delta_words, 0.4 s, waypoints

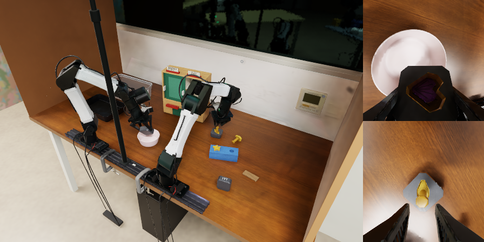R 198 822 1142, -12 97 22, 92 3 39, 36. L -191 806 1079, 38 92 -8, 85 -38 -36, 60. Camera 901, 0 57 82, 100 1 0

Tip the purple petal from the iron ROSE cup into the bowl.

R right 0 tipaway 0 open 1 L right 2 up 10 tipnear 8 ccw 2 tipright 2 close 41
